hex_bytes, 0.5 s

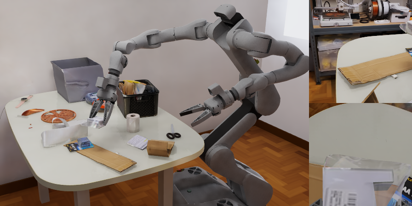R -276 694 1642, -28 79 -55, -88 1 47, 73. L 153 655 1575, -88 36 -31, -33 0 94, 119. Camera 841, 0 34 94, 100 0 0

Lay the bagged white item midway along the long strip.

8A06E1A4280D84E7D88C780080080080080080000D
